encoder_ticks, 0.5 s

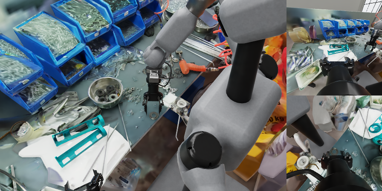R joints -117 -72 58 107 57 10 -36, 325 -29 11, -26 34 -90, 79 62 0, 57. L joints 136 -50 -109 -123 -57 31 49, 300 426 176, 74 -36 -57, -42 -91 3, 88. Camera -71 542 1016, 39 -49 -78, -78 -62 0
713,1234,2703,3266,2698,2161,1642,57,3596,1483,806,647,1405,2404,2606,88

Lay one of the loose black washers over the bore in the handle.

714,1234,2704,3267,2702,2159,1635,30,3596,1483,806,647,1405,2404,2606,88
